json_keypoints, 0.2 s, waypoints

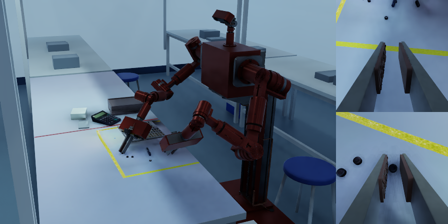R 578 8 17, 61 36 -70, 49 -87 -1, 14. L 431 296 117, 10 -70 -71, -99 -14 0, 15. Camera 944 1676 839, -32 -88 -34, -94 34 0
{"right": {"points": [504.4, -35.2, 101.7, 569.6, 22.5, 17.4, 586.4, -7.0, 17.0]}, "left": {"points": [418.1, 379.6, 201.5, 413.4, 293.2, 116.5, 447.8, 298.2, 116.7]}}

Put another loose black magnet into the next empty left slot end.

{"right": {"points": [504.5, -34.6, 102.1, 573.1, 16.5, 17.3, 582.9, -0.9, 17.1]}, "left": {"points": [418.1, 379.5, 201.4, 413.3, 293.2, 116.4, 447.9, 298.2, 116.5]}}
